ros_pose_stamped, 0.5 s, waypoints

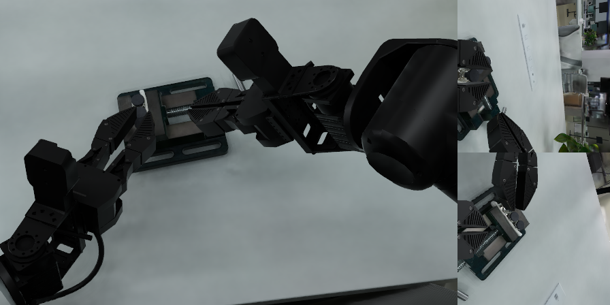R 553 20 89, 41 60 -69, 83 -56 0, 5. L 554 108 82, 85 -43 -31, -45 -89 0, 18. Camera 157 28 771, 44 -5 -90, -12 -99 0
right_pose: {position: {x: 0.5529, y: 0.0205, z: 0.0895}, orientation: {x: -0.813, y: -0.430, z: -0.347, w: 0.182}}
right_gripper: {position: 0.0047}
left_pose: {position: {x: 0.5538, y: 0.1077, z: 0.0820}, orientation: {x: 0.788, y: -0.187, z: 0.571, w: 0.136}}
left_gripper: {position: 0.0177}

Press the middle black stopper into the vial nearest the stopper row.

right_pose: {position: {x: 0.5647, y: 0.0352, z: 0.0595}, orientation: {x: -0.814, y: -0.426, z: -0.351, w: 0.180}}
right_gripper: {position: 0.0035}
left_pose: {position: {x: 0.5538, y: 0.1077, z: 0.0720}, orientation: {x: 0.788, y: -0.188, z: 0.570, w: 0.136}}
left_gripper: {position: 0.0030}
